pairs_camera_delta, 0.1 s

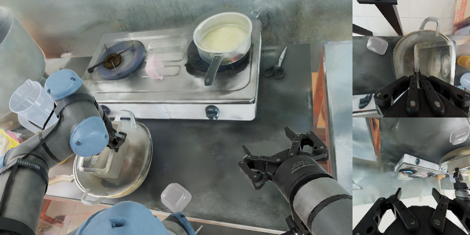R 181 46 580, -16 -42 89, -91 40 3, 87. L -187 91 865, 19 53 82, -96 -9 27, 5. Camera 843, -27 -55 -79

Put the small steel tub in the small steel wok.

R: position x=+0 y=+0 z=+0 grip=+1 | L: position x=+6 y=+17 z=+22 rotation rx=-1.3 ry=-0.5 rz=+0.3 grip=-5
